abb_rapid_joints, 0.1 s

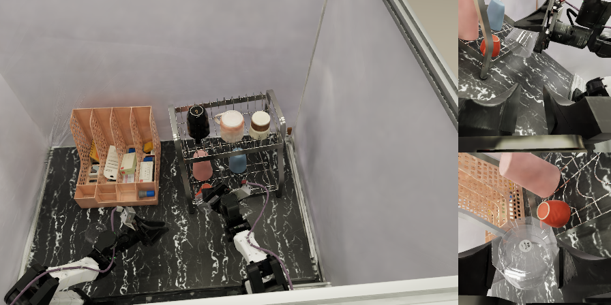R joints 16 69 32 18 2 58, 360 -175 171, 92 23 -33, -14 -60 -79, 73. L joints -42 73 20 56 16 -30, 231 6 202, 53 -85 6, -76 -44 48, 33. Camera -320 -183 1419, 57 -5 -82, -8 -100 0
T_ROB_R: MoveAbsJ [15.8,69.4,31.7,18.3,1.8,57.8], vmax, fine, tool0;
T_ROB_R: g_MoveTo 73.3;
T_ROB_L: MoveAbsJ [-41.6,73.4,20.1,56.3,15.5,-30.3], vmax, fine, tool0;
T_ROB_L: g_MoveTo 32.8;

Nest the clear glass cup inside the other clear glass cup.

T_ROB_R: MoveAbsJ [21.2,64.8,34.9,8.9,1.5,74.4], vmax, fine, tool0;
T_ROB_R: g_MoveTo 32.7;
T_ROB_L: MoveAbsJ [-45.5,80.6,19.9,74.8,9.8,-34.2], vmax, fine, tool0;
T_ROB_L: g_MoveTo 33.6;
